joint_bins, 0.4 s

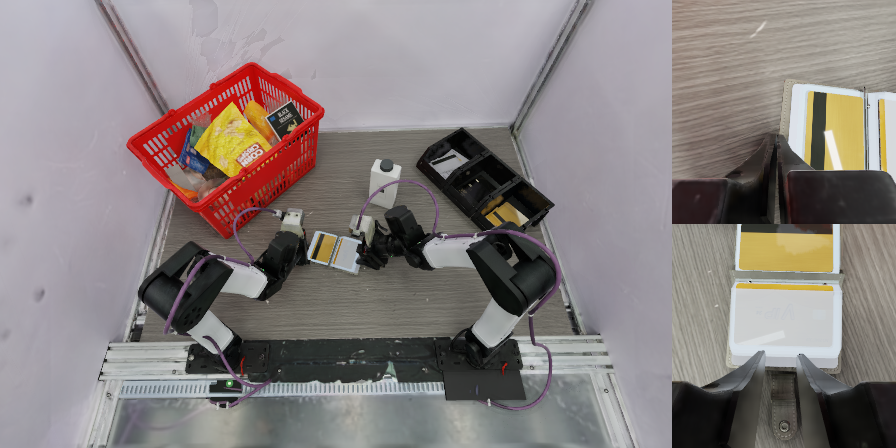R joints 35 97 38 16 -31 -25, 264 -31 25, 23 78 -58, 96 -28 0, 28. L joints -36 91 21 39 -17 -20, 306 125 19, 83 -26 -50, -21 -97 16, 0. Camera -171 10 952, 50 2 -86, -1 -100 -3

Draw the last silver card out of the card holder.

128 128 128 128 128 128 81 128 128 128 128 128 128 0
